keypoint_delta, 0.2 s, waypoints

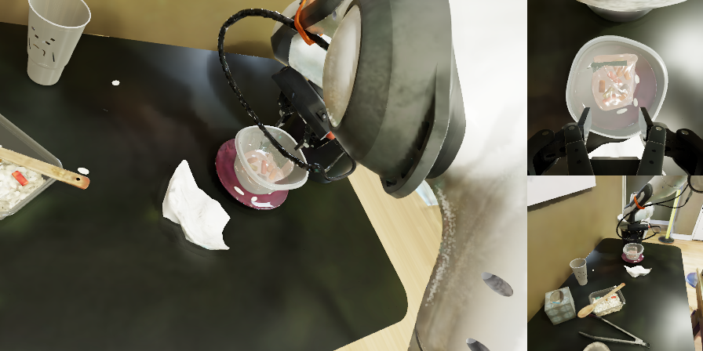R 387 550 616, 11 99 9, 68 0 -74, 58. Camera 720, 40 68 61, 86 -51 0

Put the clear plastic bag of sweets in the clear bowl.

R499500502504500498498500505
